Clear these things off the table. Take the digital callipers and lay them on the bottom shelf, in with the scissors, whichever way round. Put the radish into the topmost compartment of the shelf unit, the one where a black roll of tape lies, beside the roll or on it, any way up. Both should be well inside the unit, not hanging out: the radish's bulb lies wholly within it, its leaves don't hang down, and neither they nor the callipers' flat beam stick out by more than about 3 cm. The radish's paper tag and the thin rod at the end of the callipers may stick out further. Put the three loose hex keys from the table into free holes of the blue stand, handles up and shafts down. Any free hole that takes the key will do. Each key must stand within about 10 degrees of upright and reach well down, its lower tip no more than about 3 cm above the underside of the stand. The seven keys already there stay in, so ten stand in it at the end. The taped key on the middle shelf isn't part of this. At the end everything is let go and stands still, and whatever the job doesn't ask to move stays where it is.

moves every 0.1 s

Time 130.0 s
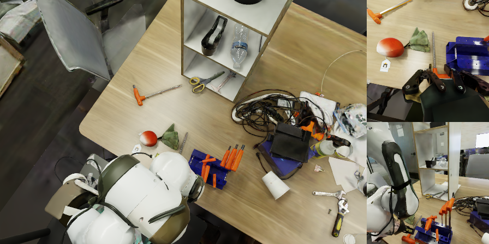C576 R496824282519585550594499465041e482656246

R492502493
R493502493
R493501493
R495500495
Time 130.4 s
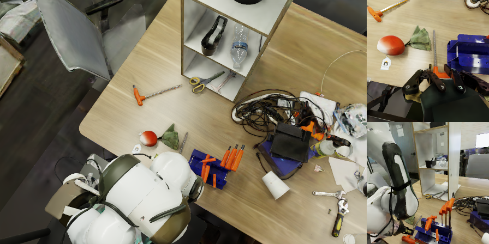C576 R495824281518585549594500466041e483657246

R497499497
R499499498
hold
hold
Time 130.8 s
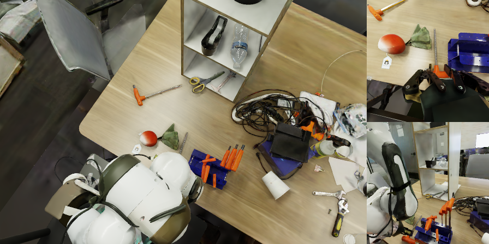C576 R494825280517586549594500466041e483657246

R501498500
R501498500
R501498500
R501498500
R501498501
R501498501
R501498501
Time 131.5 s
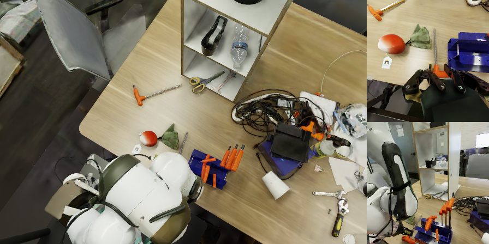C576 R494824280517586549594501465041e482657246

R501498501
hold
hold
hold
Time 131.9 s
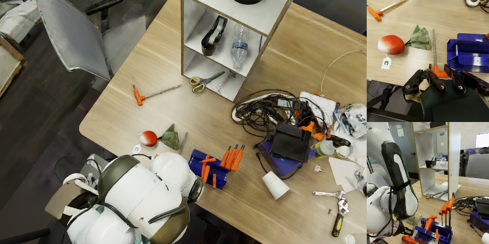C576 R495824280518586549594500465041e482656246

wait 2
R500507505500499500494
R501513509500498500494
R502519510
R502526510
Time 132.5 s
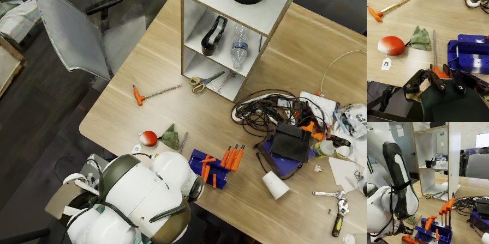C576 R495825282517585549594501466035e483657246

R501529507e511525527
R500530505e510526528
R500528504
R501525503
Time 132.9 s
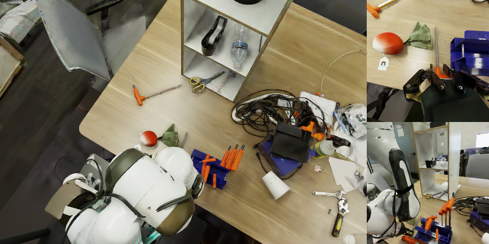C576 R494830283516586549594501467035e485661250

R503519502
R504515502
R504512501501499498465e500511514
R504510502501499498465
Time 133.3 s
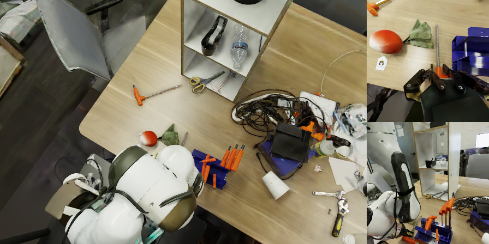C576 R494832283516586548594501467027e486663252

R503510502501499498468
R502509502501499499478
R502509502500500499483
R502509502500500499483
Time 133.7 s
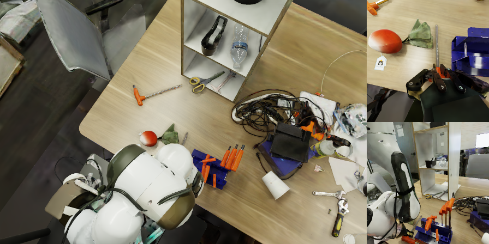C576 R495832283516586548595501467017e485663253

R502509502500500499483
R502509502
R502509502
R502509502
R502509502
R502509502
R502509502
R502509502
R502509502
R502509502
R502509502
R502509502
R502509502
R502509502
R502509502
R502509502
R502509502
R502506502501500499514
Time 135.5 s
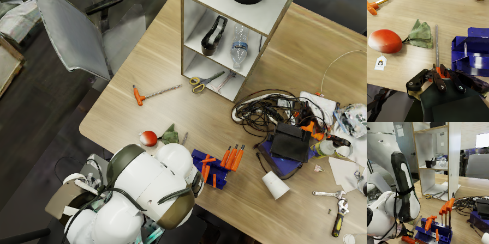C576 R495832283516586548595501467017e485663253

R502504502501500499510
R502506502501500499510
R502508501
R502508501e496507512
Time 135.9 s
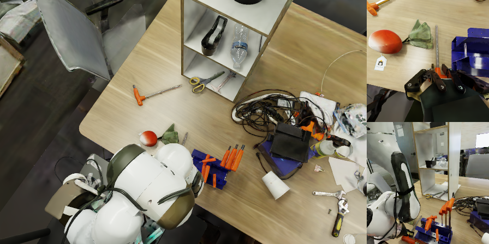C576 R495832283516586549595501467026e485663253

R502508501e496507512
R501507501
R501506502
R502506501
